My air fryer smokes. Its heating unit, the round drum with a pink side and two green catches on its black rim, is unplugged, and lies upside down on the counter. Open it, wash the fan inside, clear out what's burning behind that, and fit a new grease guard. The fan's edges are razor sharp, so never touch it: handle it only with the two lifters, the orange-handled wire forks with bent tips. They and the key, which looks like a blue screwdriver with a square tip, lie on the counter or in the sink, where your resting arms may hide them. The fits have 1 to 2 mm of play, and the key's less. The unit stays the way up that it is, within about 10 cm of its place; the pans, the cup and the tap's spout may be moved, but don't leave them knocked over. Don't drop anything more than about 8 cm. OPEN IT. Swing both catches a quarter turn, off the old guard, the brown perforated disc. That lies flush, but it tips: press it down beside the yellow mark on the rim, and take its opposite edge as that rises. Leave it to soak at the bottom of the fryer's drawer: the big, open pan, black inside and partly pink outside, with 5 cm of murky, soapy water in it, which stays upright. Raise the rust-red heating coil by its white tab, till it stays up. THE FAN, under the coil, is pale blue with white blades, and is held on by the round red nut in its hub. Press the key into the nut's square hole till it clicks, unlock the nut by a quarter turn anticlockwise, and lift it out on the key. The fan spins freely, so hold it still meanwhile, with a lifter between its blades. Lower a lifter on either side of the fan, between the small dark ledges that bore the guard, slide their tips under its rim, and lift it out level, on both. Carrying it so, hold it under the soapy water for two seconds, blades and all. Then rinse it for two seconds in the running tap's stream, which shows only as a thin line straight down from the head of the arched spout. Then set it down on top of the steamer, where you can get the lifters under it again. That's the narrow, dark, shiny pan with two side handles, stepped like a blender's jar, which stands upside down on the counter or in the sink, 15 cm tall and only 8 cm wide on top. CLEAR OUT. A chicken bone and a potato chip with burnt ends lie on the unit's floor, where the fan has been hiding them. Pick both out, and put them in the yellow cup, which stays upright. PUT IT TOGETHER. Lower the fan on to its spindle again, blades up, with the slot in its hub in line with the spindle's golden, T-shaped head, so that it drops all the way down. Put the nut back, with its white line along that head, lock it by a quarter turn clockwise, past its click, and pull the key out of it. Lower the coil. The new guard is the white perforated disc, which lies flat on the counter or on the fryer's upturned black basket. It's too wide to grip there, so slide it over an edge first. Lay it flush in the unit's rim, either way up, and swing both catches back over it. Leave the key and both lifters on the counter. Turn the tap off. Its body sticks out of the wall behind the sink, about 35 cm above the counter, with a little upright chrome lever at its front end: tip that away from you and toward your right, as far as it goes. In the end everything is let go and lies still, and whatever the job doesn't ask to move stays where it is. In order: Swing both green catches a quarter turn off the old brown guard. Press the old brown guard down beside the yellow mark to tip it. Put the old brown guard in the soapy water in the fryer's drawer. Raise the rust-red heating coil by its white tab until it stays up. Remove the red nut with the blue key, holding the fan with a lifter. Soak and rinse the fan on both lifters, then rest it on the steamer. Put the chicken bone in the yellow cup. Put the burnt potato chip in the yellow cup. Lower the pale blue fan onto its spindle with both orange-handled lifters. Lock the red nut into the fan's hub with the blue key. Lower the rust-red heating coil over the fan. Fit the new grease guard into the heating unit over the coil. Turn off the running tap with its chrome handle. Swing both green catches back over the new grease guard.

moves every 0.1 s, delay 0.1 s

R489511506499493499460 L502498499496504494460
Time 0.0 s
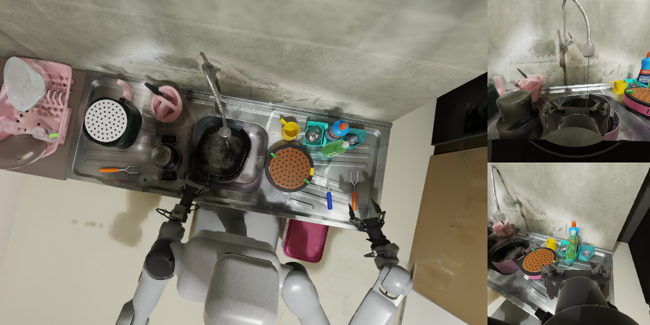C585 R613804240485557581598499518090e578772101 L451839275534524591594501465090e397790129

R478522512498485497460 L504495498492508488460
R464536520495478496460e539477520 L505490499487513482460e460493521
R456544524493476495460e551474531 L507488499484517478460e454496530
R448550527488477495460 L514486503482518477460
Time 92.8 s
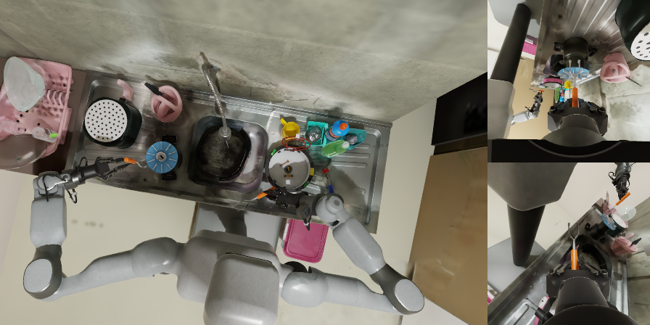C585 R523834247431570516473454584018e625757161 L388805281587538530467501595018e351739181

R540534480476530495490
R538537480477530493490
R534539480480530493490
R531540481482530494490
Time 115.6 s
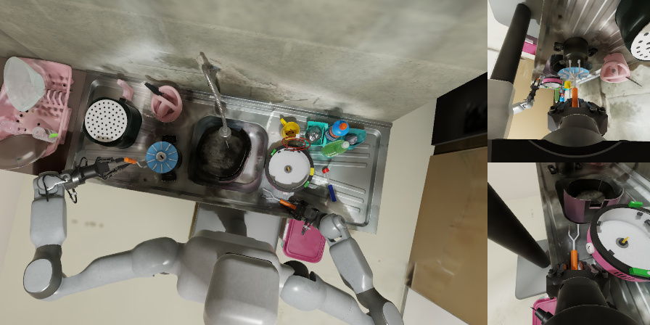C585 R549871234453586523543500590029e615772137 L388805281587538530467501595018e351739181

R500500500500500500477
R500500500500500500483
R500500500500500500483
R500500500500500500483
R499486500500499500490
R498472501501498501490
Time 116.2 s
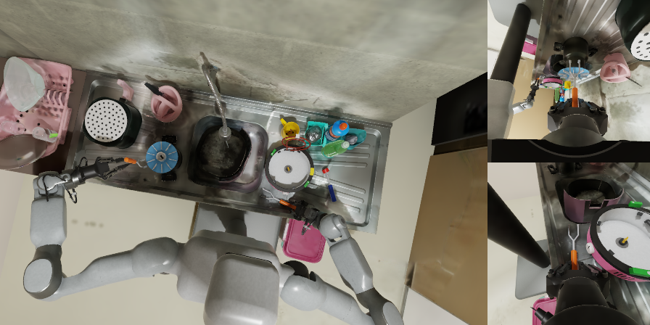C585 R550870234453586522543500590018e615772136 L388805281587538530467501595018e351739181

R487462505507489501490
R478461507512480501490
R469460509517472502490
R466461511519469502490
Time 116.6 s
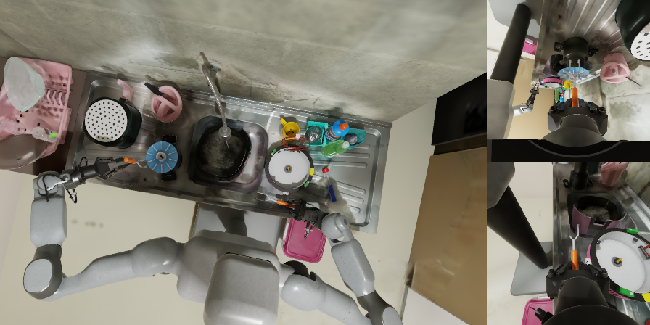C585 R543856236447582522524490597018e615771136 L388805281587538530467501595018e351739181

R464462514521468502490
R462462516522468503490
R461463518524469503490
R460465519525470502490
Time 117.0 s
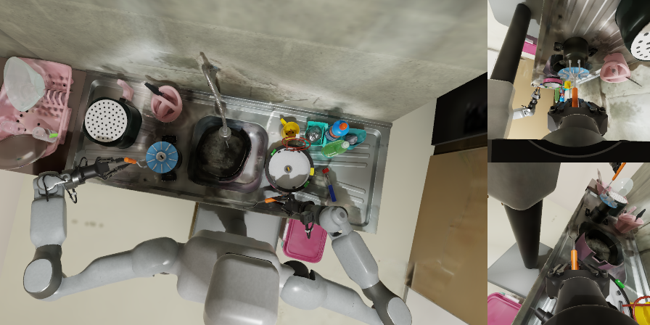C585 R528841242434573519483460590018e620766148 L388805281587538530467501595018e351739181

R458468521525472501490
R456470522526472501490
R454473524528472499490
R453477525529474498490
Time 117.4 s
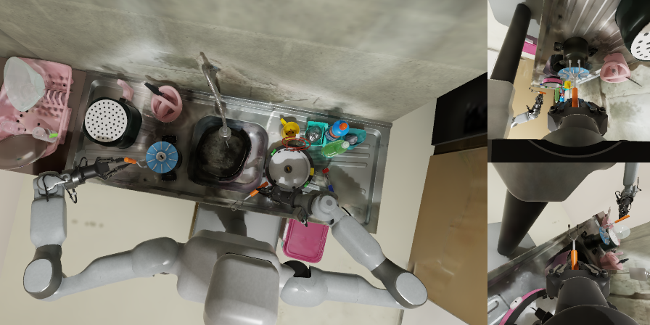C585 R511826253424562519456430556018e626750172 L388805281587538530467501595018e351739181

R450479525529474498490e487470576
R449481526529475497490e481480572
R447481528530475497490
R446481527530475497490
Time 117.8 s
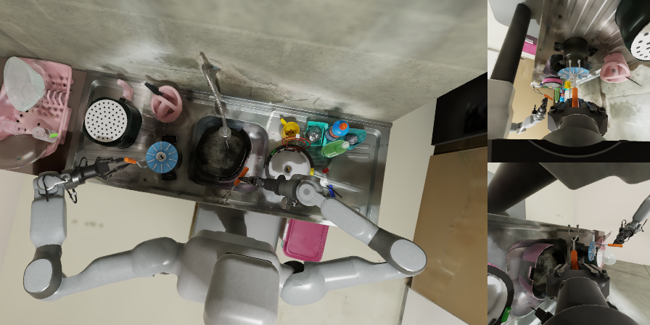C585 R492816265420557518442418504018e621737201 L388805281587538530467501595018e351739181

R447481526530475497490
R447481526530475498490
R449481524530475499490
R450482523529475499490e463497546
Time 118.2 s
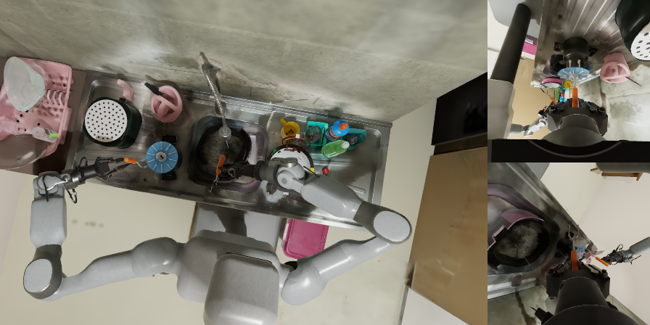C585 R472808276416553514448431450018e609732224 L388805281587538530467501595018e351739181

R451482521529475500490
R451480520529475500490
R452481518529474500490
R452479517529474501490
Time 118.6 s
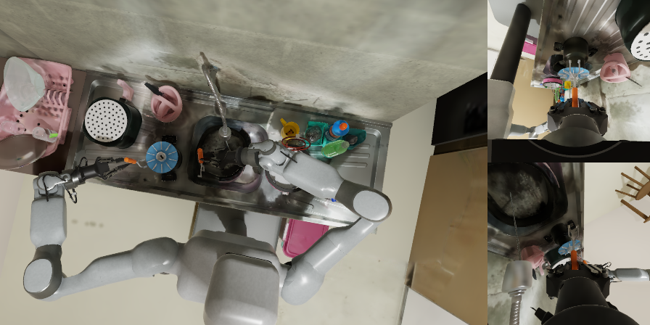C585 R454801285414550504473461412018e595730240 L388805281587538530467501595018e351739181

R457484516526477501490
R461487513523480500490
R469503508515487500490
R474516504509493500490
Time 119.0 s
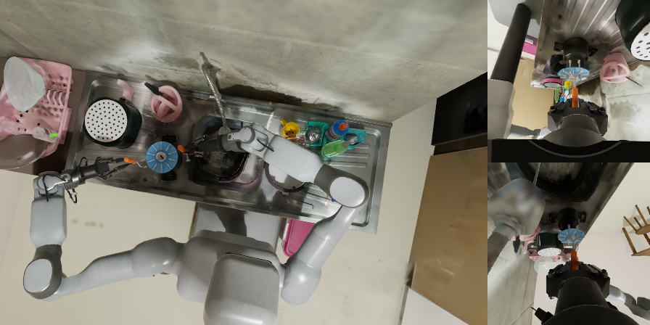C585 R438795291413550495502495400018e579728250 L388805281587538530467501595018e351739181

R483526499503497500490
R487527498
R493517499e496516506
R497507500e500510503
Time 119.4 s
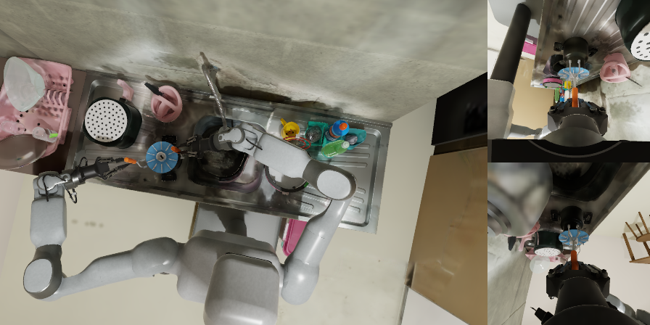C585 R432804291414550494507500400018e572731255 L388806281587538530467501595018e351739181

R499499501
R501498502
R501498502
R501498502
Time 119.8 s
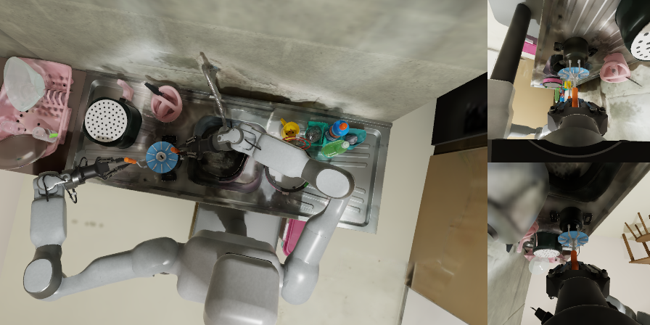C585 R431805291414550494507499400018e572734255 L388806281587538530467501595018e351739181

hold
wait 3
R497501500 L502500502
R494503500501500499490 L505499503500498500490
R490503498 L509499504
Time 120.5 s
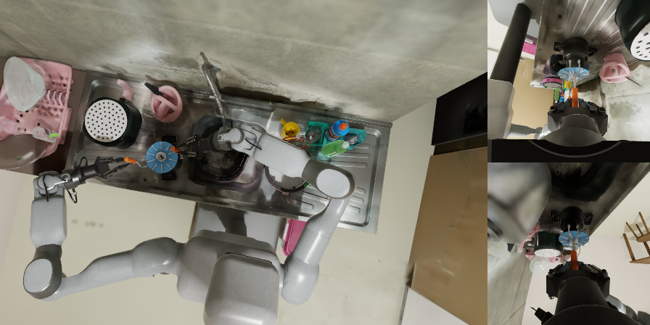C585 R431804291414550495506500400018e572734255 L388806281587538530467501594018e351739181

R488502497 L511499502
R488501497e495511505 L511500502
R488501497e496514505 L511500502
R492497497 L507496501
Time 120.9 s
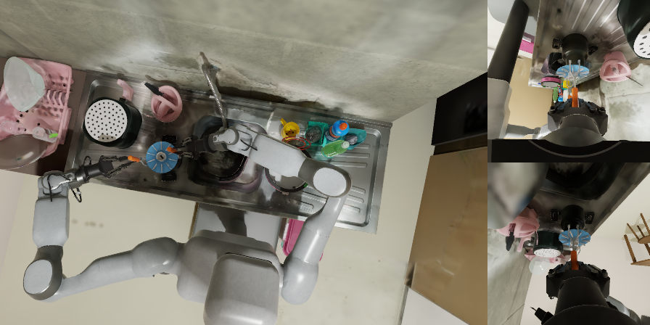C585 R427805291414551495506501400018e570735256 L392805283587538531465501594018e351739181

R496493498 L503492500
R497489499 L500489500
R498487499 L501489500
R499488499e503502499 L501488500
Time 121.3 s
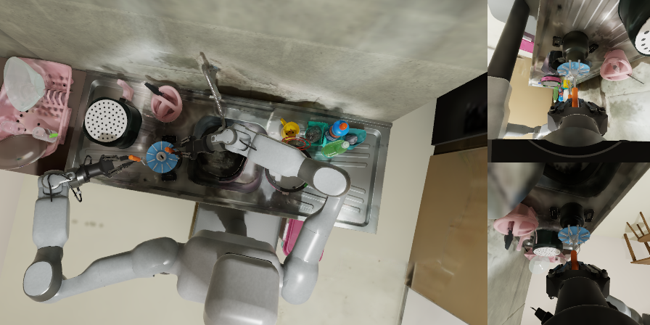C585 R426803291414551495506500400018e570736257 L393803283587539531466501594018e351738180

R499488499e504504500 L501488500
R499488499 L500488500
R499490498 L501488500
R500494498 L501491501
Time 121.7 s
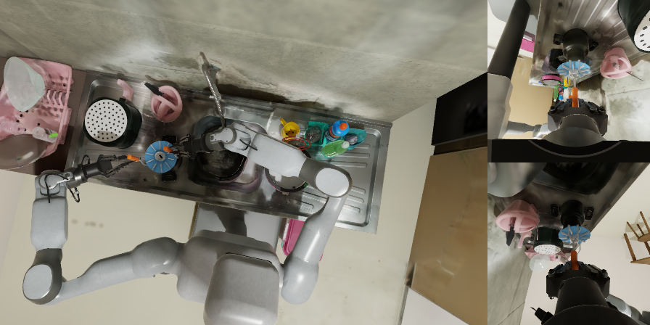C585 R426799291414551495506500400018e571736256 L393799282587539531466502594018e352738178

R500496499 L501495501
L501498500
L501498500
L501498500
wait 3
R501494499 L501494501
R502489499 L502489500
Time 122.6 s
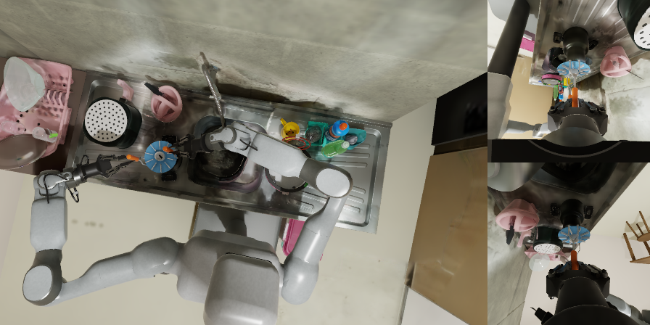C585 R426797290414551494507500400018e571735256 L393797283587539531466502594018e352737178

R507489500 L507490500
R512493499 L511494499
R520499499 L519498499e502490500
R525501498500500501490e524505491 L525501498500501500490e502488501
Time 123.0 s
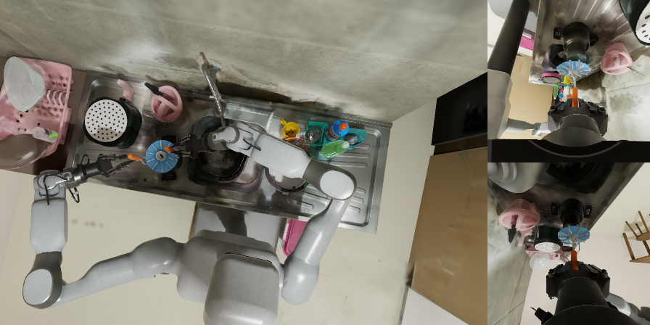C585 R429794290414551494507500400018e574734254 L396794283587538532465501594018e352736176

R531503499e528506488 L530504496
R533503499499502501490 L532504496500502500490
R533504498 L533504496
R533504497 L533504496
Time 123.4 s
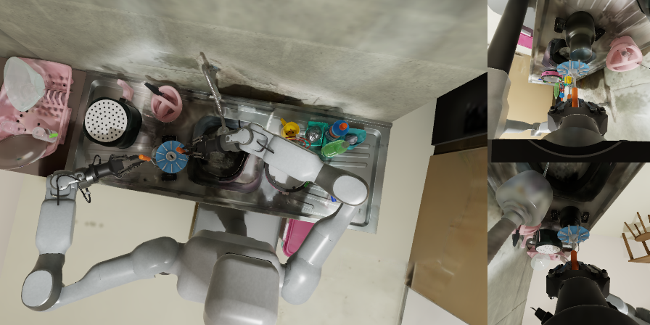C585 R441794289414550495506500400018e584735250 L407795282587538531466501594018e353733176

R533503497500501500490 L533504496499502500490e501491506
R533503498500502500490 L534504496499503500490e500490509
R533504498 L534505497500503500490
R534504498500502500490 L533505497500503500490
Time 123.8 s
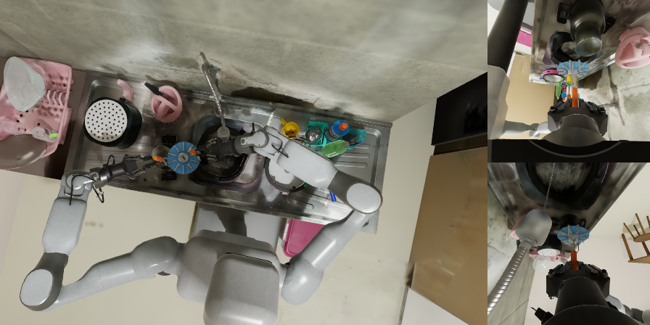C585 R453796287414550496505500400018e593735243 L420796281587538530468501595018e354731177

R533505498500503500490 L533505497499503499490
R533504498500503501490 L533505497499503500490
R533505497500503501490 L533506497500504500490
R533505497500503500490e521497476 L533505497500504500490
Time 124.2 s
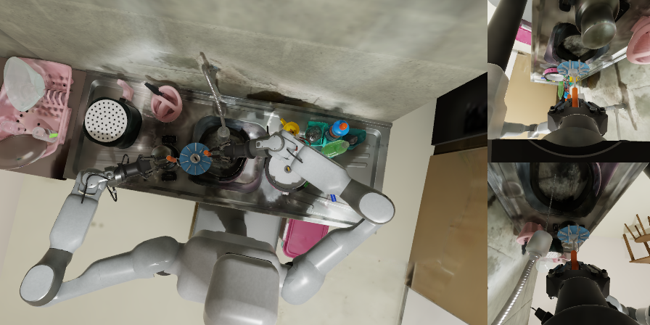C585 R466797286413550499502500400018e602736235 L432797281588538527471501596018e353732180

R533505497500503500490e519496475 L533506498499504500490e496500518
R533504497500503500490 L533506498500504500490e496501519
R533505497500504500490 L533507498500504500490
R533505497500504500490 L532506498500504500490
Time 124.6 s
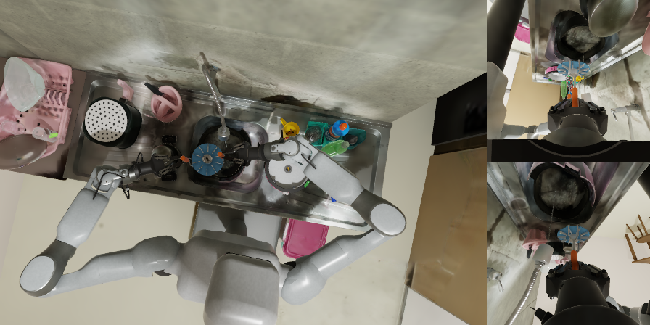C585 R478799285414550502498500400018e609736226 L444799281589538523475501597018e351733187

R533506496500504500490 L532506498500504500490
R533506497500504500490 L532506498500504500490
R533505497500504501490 L532506498499504500490
R533505497500504501490 L531506498500504500490
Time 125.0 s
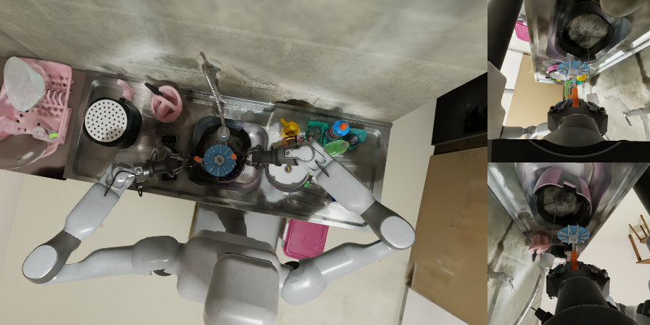C585 R491801283414550506493500400018e616738215 L457801281590538519479501598018e349739194

R533506497500504500490 L532506498500504500490
R532506496500503500490 L532506498500503500490
R532505497500503500490 L532505498500503500490
R533505497500504500490 L532506498500504500490
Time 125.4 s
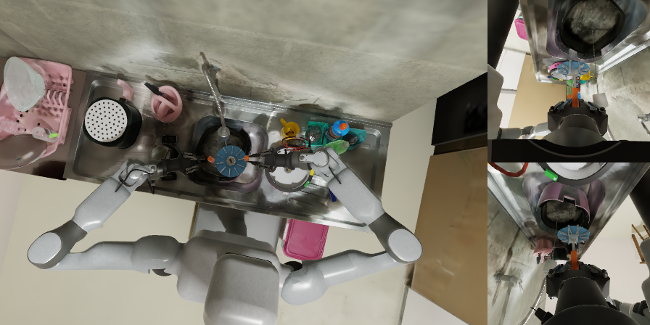C585 R503803281414550509489500401018e621740205 L469804281591538515483501599018e348745203

R533505498500504501490 L532505498500504499490
R533505497500503501490 L531505498
R533505497500503500490 L532505497500502500490
R533504498500503500490 L533505496500503500490
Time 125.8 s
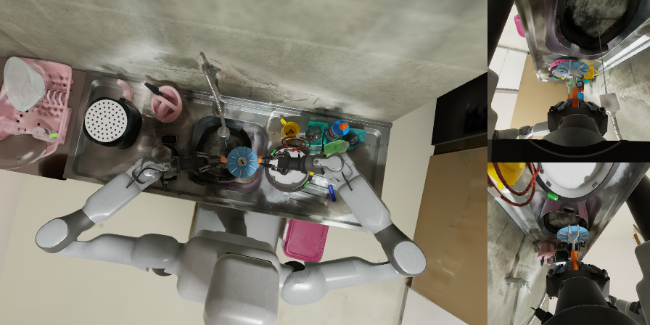C585 R515805280414550512486500401018e624743195 L481806281592538512486502599018e349754213

R533504498500503501490 L532504497500503500490
R533505499500503501490 L532503497501503500490
R533505498500503500490 L532502497501503499490
R533505498500503500490 L532503497
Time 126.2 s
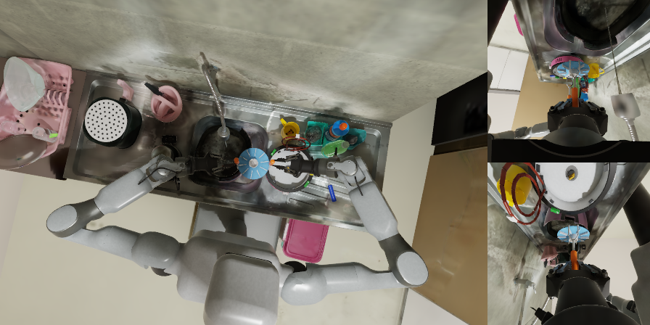C585 R528807278415550515483500401018e626746186 L494808279592539509490502599018e352763224

R533504498500503500490 L532504498500502500490e514533524
R532505497 L532504498500503500490e516534524
R533505498500503500490 L532503500
R533505497500503501490 L531505500500502499490
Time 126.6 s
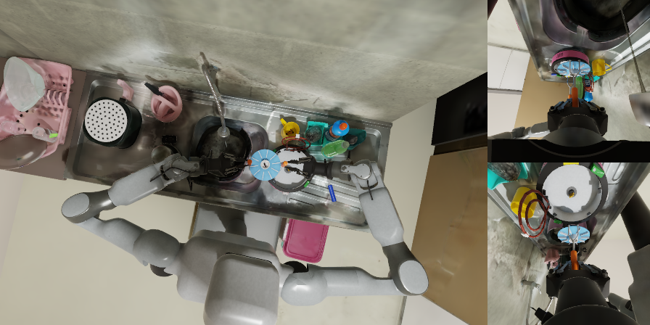C585 R541809276415550517480500402018e626749179 L507809278592538506493502600018e358774234

R532505497500503501490 L532505498501503500490
R532506497500503500490 L532505499
R532506497500503500490 L532504499500502499490
R532505497500503500490 L531505499500503499490
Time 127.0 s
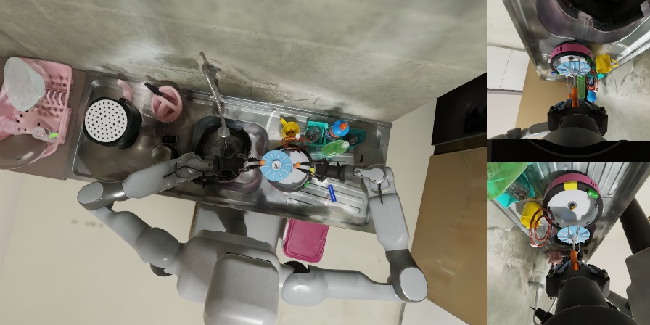C585 R553811275416550520477500403018e627751174 L519811278592538504495501600018e366783244

R530505497499503500490 L530506500499503500490
R528505498499503499490 L528506500e525522516
R522509499 L522510501500501499490e520520509
R517513499 L516514501
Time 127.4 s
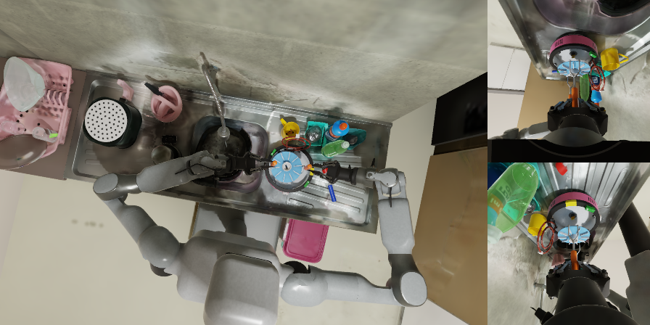C585 R564812274417551522474500403018e626753170 L531813277593538500499502600018e375791251

R510521498499501500490 L510521501499501499490
R506527498 L507526499
R501529498 L503530500
R500529498 L502529499
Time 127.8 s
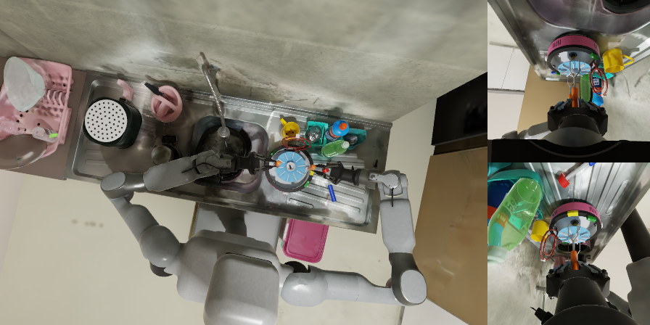C585 R568820274417551524473500404018e626753171 L534820278593536499500502600018e379796251

R499525498 L501524498
R499520498 L501519498
R499512498 L501511498
R499506499 L501506499
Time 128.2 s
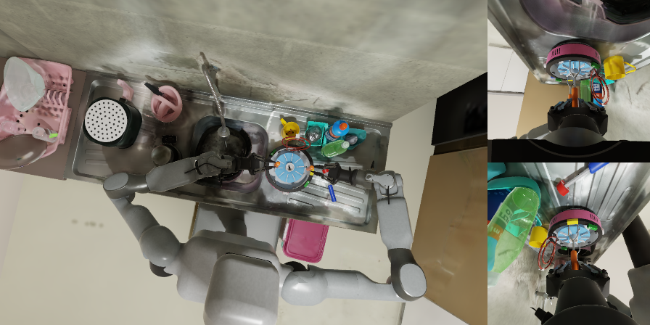C585 R568827273417551523473500404018e627752174 L535828278593537499500503600018e380798250

R499502499 L501502499
L500502499
L500502498
R499502499 L501502498
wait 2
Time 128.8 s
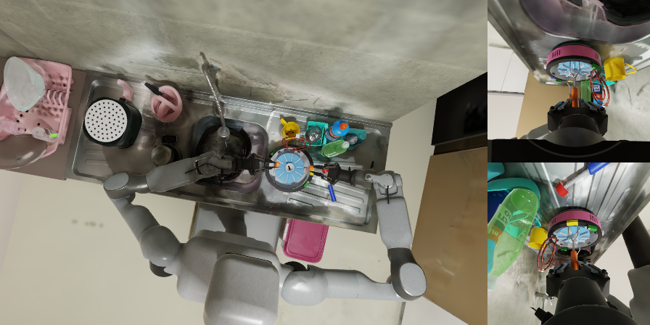C585 R568828273417551523473500404018e627752174 L535829277593537499500503600018e380798250

hold
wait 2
R499501498500501500490 L500501500
R499503497500502500490 L500503499500502500490
R500504497 L500504499
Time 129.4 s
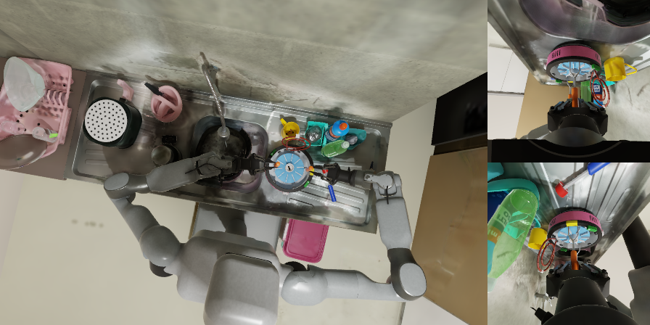C585 R568829273418551524472499404018e627752174 L535830277593537499500503600018e380798250

R501505499 L500505500
R500506499 L500505501
R501506500 L500505500
R501506500 L500506499
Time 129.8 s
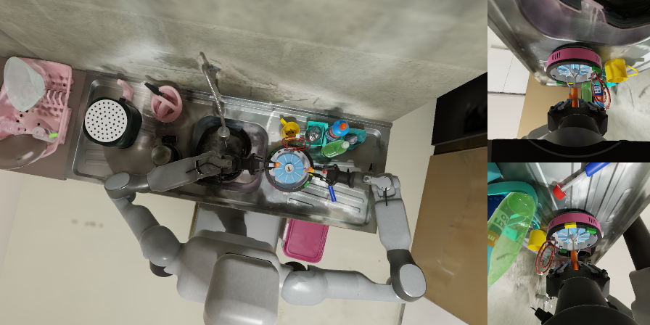C585 R568831272418551524471499404018e627753173 L535832277593537498501503600018e380799250

R501506501 L500506499
R501506501 L500507499
R501506501 L500506500
R501506501 L500506500
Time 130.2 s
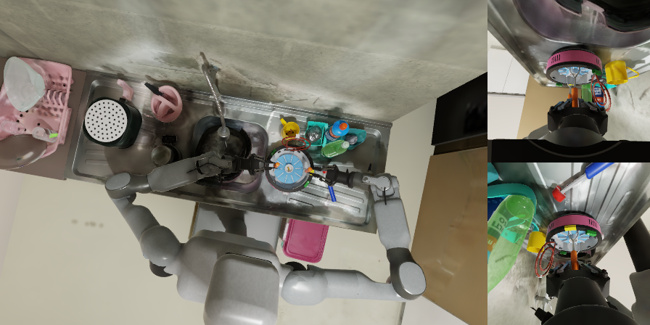C585 R568833272418551524471499404018e627753174 L535834277593537498501503600018e380799250

R501506500 L500506499
R501504500 L500505499
L500502500
hold
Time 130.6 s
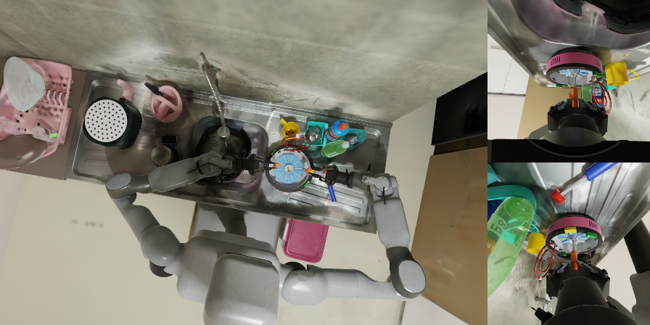C585 R568835272418551524471499404018e627753175 L535835277593537498502503600018e381800250

hold
hold
R505500500 L495501500
R510500499 L491501501
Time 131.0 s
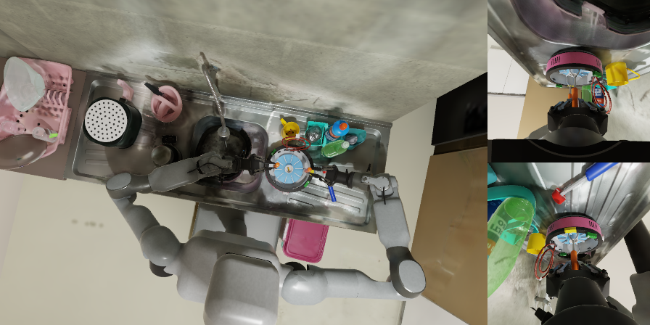C585 R568835272418551524471499404018e627753175 L535835277593536497502503600018e380800250

R512500499 L488501502
R513500499 L489500501
R508500499 L493499501
R504501500 L497499501
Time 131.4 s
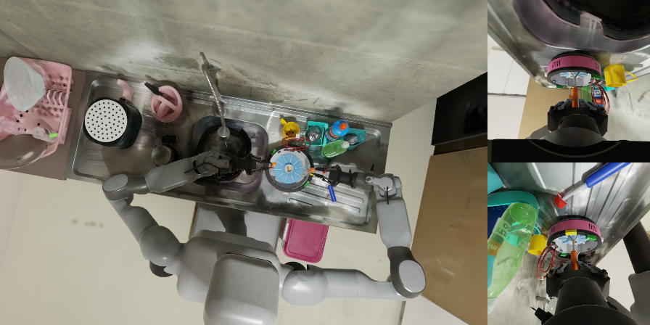C585 R572835272417551524471499404018e627753175 L531836277593537497502503600018e378798249

hold
hold
R502500500
R502500500
hold
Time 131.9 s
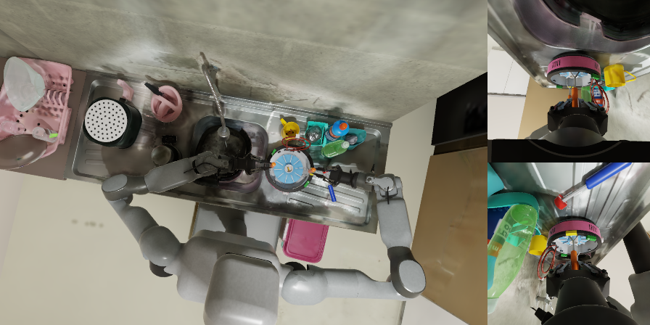C585 R572835272418551524471499404018e627753175 L531836277593537497502503600018e378798248

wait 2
R502499500 L499499500
R503498499 L498498500
R502493500 L498494500
R501488501 L499490500
R499479502 L502483501
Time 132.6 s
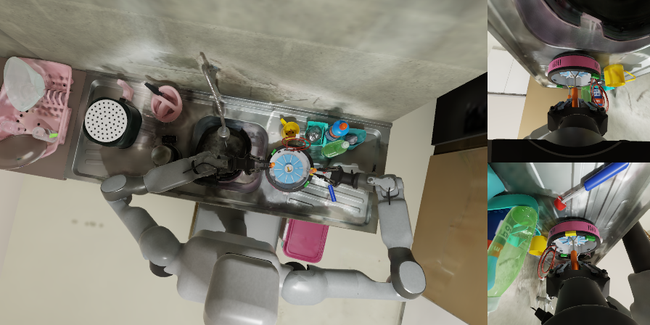C585 R573834271418551524471499404018e627753174 L530834277593537497502503600018e377797248

R498472502 L503478502
R496462504501501500490 L509478502
R494455504500501501490 L515480502500499500490
R496464503497508507490 L512489502494495497490
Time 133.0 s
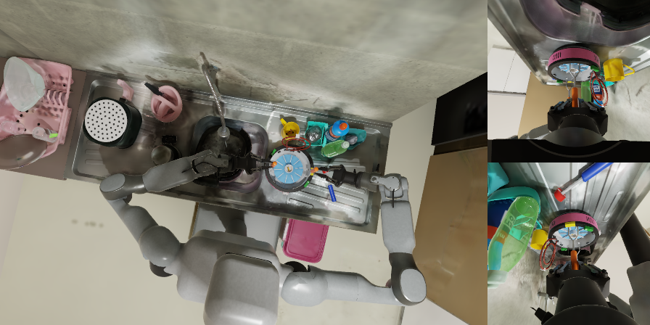C585 R572823271418552524470497405018e626754169 L532828278593537498501504600018e377796249

R500478502493515512490 L504496504489491495490
R506495496487521517490 L496507504485488495490
R507500495484524520490 L494508504483487495490
R509506492482526521490 L493509503482486494490
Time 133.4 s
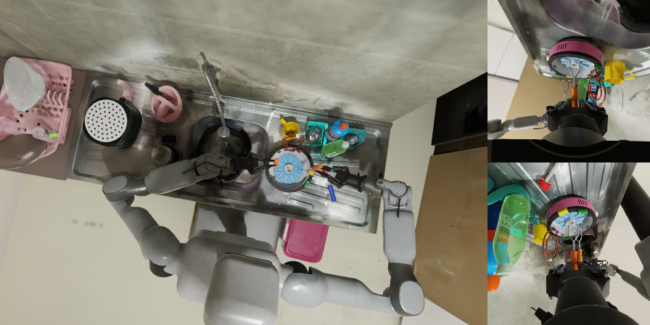C585 R573814273416540537452478415018e625757159 L533827279595532505488521597018e378800247

R510507492482526522490 L494508504482486494490
R511508490482525522490 L494509503482486494490
R512510489482525522490 L494508504483486494490e498514479
R513510488482525522490 L495507502485489495490
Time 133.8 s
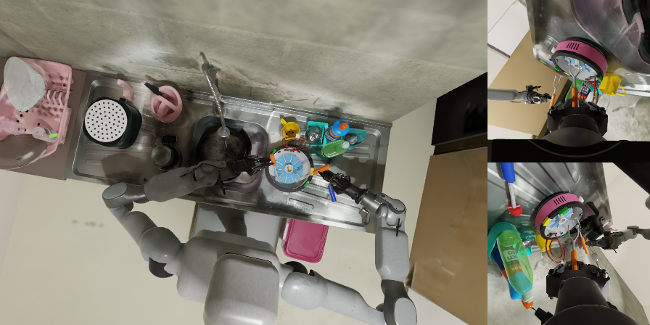C585 R577817271424527559438443446018e620762144 L531830281595527517472546584018e376804239

R514511487481525522490 L497505502488491496490
R516513487481525522490 L498501502494495498490
R517514486482524522490
R519516484481524522490e478491468
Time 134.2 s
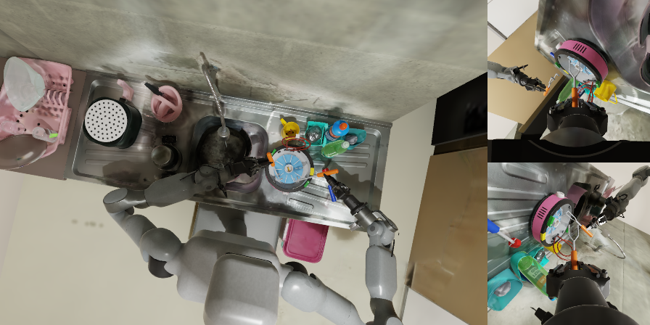C585 R584821267441523577449415486018e611765128 L529832282594526523466559574018e376807235

R520517484481524521490e481483472
R520520483480524520490
R520521483480524521490
R521521484481524521490
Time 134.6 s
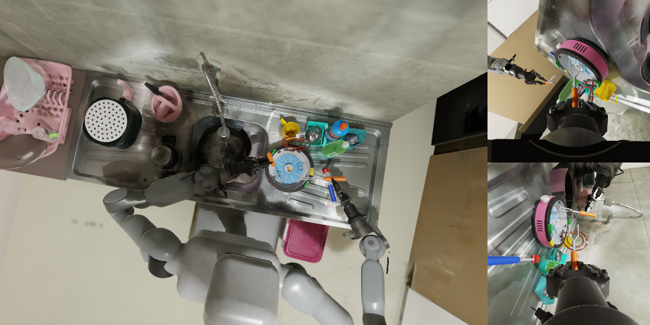C585 R594829262463531588480405525018e603761118 L529832282594525523466559574018e376807235

R522522484481523521490e493477491
R521522485481523521490e497477496
R521524486480523521490
R519523487481522522490
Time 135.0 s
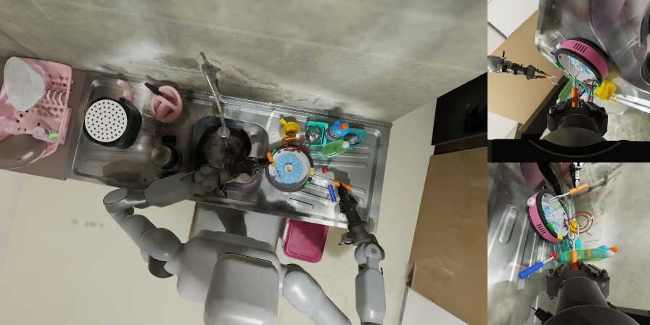C585 R605838256483546587523416549018e600754114 L529832282594526523466559574018e376807235

R520522489482522521490
R520522491482522521490
R518521494482522522490
R519521496482521522490
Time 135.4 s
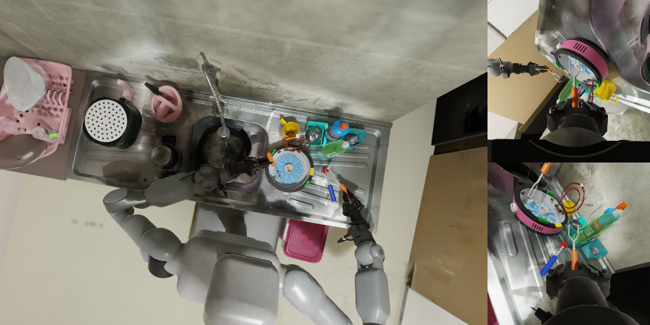C585 R614848251493565576565445553018e602752116 L529832282594526523466559574018e376807235

R520520497482521522490
R520518500484520521490
R519517502485519520490
R515516503488514514490
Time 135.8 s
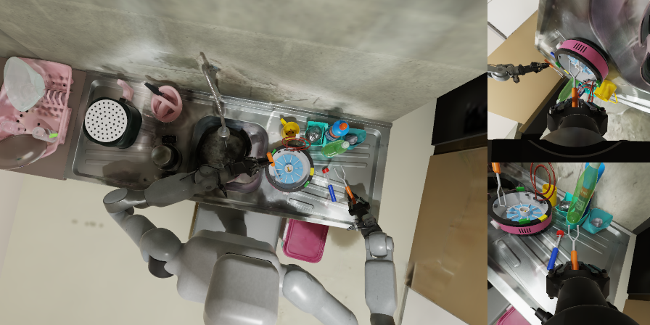C585 R622858247491580559592484537018e608753123 L529832282594526523466559574018e376807235

R511515505492509510490
R504517504495505506490
R503520502497502503490
R499519502
